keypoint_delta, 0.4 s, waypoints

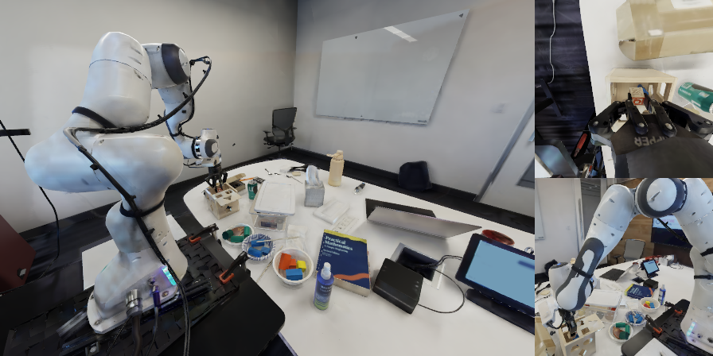R -295 523 921, 3 100 -3, 77 0 64, 30. Camera 660, -1 44 90, 100 2 0

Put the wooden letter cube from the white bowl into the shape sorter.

R501534504517501526471501488
